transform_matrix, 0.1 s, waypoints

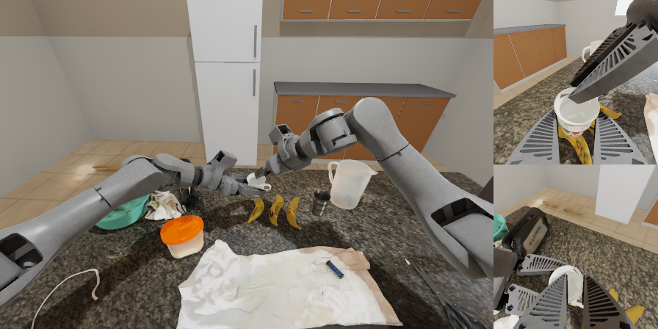R 468 -25 195, 55 39 -74, 53 -85 -6, 28. L 462 -5 145, 45 -74 -50, -86 -52 0, 69. Base. Camera -115 23 612, 84 1 -54, 1 -100 0
right matrix: 0.651 0.525 0.548 0.468 0.355 -0.849 0.391 -0.025 0.670 -0.060 -0.740 0.195; gripper: 0.028
left matrix: 0.257 -0.856 0.448 0.462 -0.432 -0.517 -0.739 -0.005 0.865 -0.004 -0.502 0.145; gripper: 0.069
base: 0.000 0.000 0.000

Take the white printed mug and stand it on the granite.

right matrix: 0.645 0.509 0.569 0.470 0.347 -0.859 0.376 -0.033 0.681 -0.045 -0.731 0.217; gripper: 0.030
left matrix: 0.255 -0.856 0.450 0.463 -0.432 -0.517 -0.739 -0.006 0.865 -0.006 -0.502 0.145; gripper: 0.056
